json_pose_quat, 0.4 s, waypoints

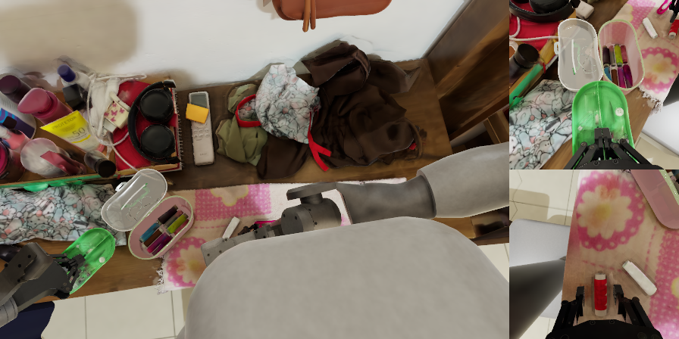R 155 70 47, -10 44 -89, 98 21 0, 36. L 175 377 119, 42 -54 -73, -78 -62 1, 1. Camera 118 54 896, 24 -3 -97, -12 -99 0
{"right": {"position": [0.155, 0.070, 0.047], "rotation": [0.180, -0.611, -0.757, -0.144], "gripper": 0.036}, "left": {"position": [0.175, 0.377, 0.119], "rotation": [0.161, 0.839, -0.402, 0.330], "gripper": 0.001}}

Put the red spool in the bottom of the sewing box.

{"right": {"position": [0.156, 0.072, 0.033], "rotation": [0.179, -0.618, -0.751, -0.150]}, "left": {"rotation": [0.161, 0.839, -0.402, 0.329], "gripper": 0.000}}
